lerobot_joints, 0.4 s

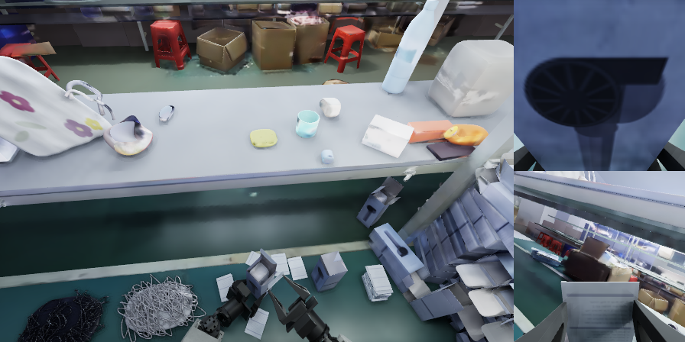R joints 15 -30 40 94 16 40 -17, 369 -12 287, 69 67 28, 56 -74 37, 52. L joints -10 12 -21 -65 0 -22 24, 433 41 50, 66 -69 -30, -72 -69 0, 67. Torso joints -64. Base. Camera 159 59 990, 66 -2 -75, 0 -100 2
{"right_j1.pos": 14.9, "right_j2.pos": -30.3, "right_j3.pos": 39.7, "right_j4.pos": 94.3, "right_j5.pos": 15.6, "right_j6.pos": 39.8, "right_j7.pos": -16.8, "right_grip.pos": 57, "left_j1.pos": -9.6, "left_j2.pos": 11.9, "left_j3.pos": -21.5, "left_j4.pos": -65.3, "left_j5.pos": 0.2, "left_j6.pos": -21.8, "left_j7.pos": 23.9, "left_grip.pos": 75, "t1.pos": -63.8, "forward.pos": 0.0, "left.pos": 0.0, "turn_left.pos": 0.0}

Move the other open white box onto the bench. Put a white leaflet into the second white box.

{"right_j1.pos": 12.5, "right_j2.pos": -26.3, "right_j3.pos": 40.9, "right_j4.pos": 88.8, "right_j5.pos": 19.7, "right_j6.pos": 41.2, "right_j7.pos": -20.0, "right_grip.pos": 55, "left_j1.pos": -9.6, "left_j2.pos": 11.9, "left_j3.pos": -21.5, "left_j4.pos": -65.3, "left_j5.pos": 0.2, "left_j6.pos": -21.8, "left_j7.pos": 23.9, "left_grip.pos": 72, "t1.pos": -63.8, "forward.pos": 0.0, "left.pos": 0.1, "turn_left.pos": 0.0}
